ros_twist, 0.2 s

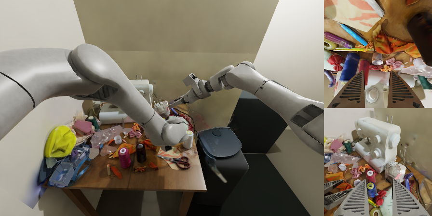R 711 -50 235, 41 61 -67, 83 -56 0, 67. L 610 76 105, 67 33 -67, -44 90 0, 70. Base. Camera 49 23 661, 82 -1 -57, 0 -100 2

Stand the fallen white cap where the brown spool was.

finished: true
